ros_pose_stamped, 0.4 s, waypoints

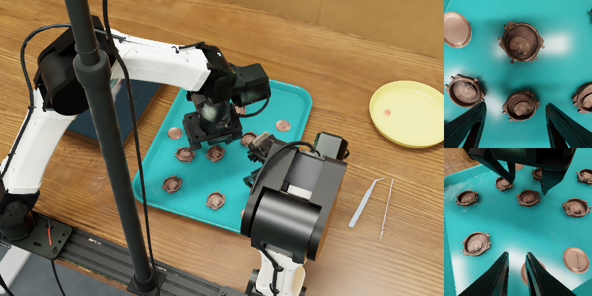R 248 -125 56, 27 75 -61, 92 -39 -6, 14. L 312 -13 39, 13 12 -98, 64 -77 0, 58. Camera -343 -303 999, 55 22 -81, 38 -93 0
right_pose: {position: {x: 0.2477, y: -0.1249, z: 0.0559}, orientation: {x: -0.753, y: -0.486, z: -0.354, w: 0.267}}
right_gripper: {position: 0.0140}
left_pose: {position: {x: 0.3117, y: -0.0132, z: 0.0391}, orientation: {x: -0.936, y: -0.341, z: -0.083, w: 0.032}}
left_gripper: {position: 0.0580}

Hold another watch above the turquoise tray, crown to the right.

right_pose: {position: {x: 0.2581, y: -0.1215, z: 0.0693}, orientation: {x: -0.735, y: -0.496, z: -0.376, w: 0.269}}
right_gripper: {position: 0.0136}
left_pose: {position: {x: 0.2899, y: 0.0201, z: 0.0498}, orientation: {x: -0.966, y: -0.175, z: -0.187, w: 0.044}}
left_gripper: {position: 0.0583}
